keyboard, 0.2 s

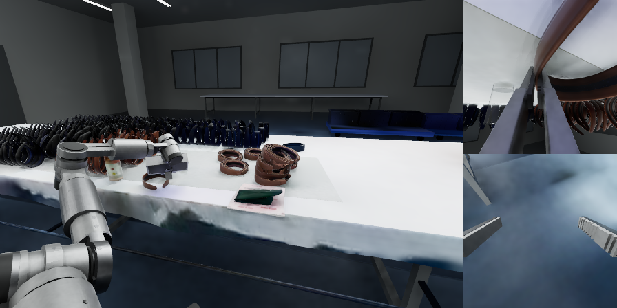R 694 708 55, 56 66 50, 69 -3 -73, 92. L -296 415 930, -22 74 64, -95 -2 -31, 4. Base. Head 47 19. Camera 437, -1 31 95, 100 2 0

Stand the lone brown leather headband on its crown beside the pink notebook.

L> r18 x4
